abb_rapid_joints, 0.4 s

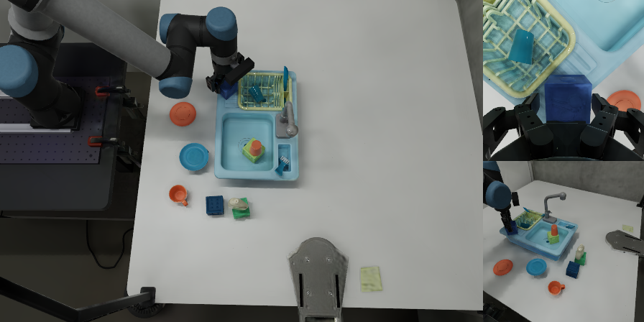R joints -184 -64 116 -142 -90 43, 535 98 142, -1 0 -100, -72 -69 1, 69. Camera 594 -456 1095, -1 29 -96, 100 2 0
MoveAbsJ [-183.8,-63.9,115.7,-141.6,-90.1,42.5], vmax, fine, tool0;
g_MoveTo 69.3;

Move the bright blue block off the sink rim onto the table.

MoveAbsJ [-184.0,-63.5,115.8,-142.0,-90.1,42.3], vmax, fine, tool0;
g_MoveTo 2.0;
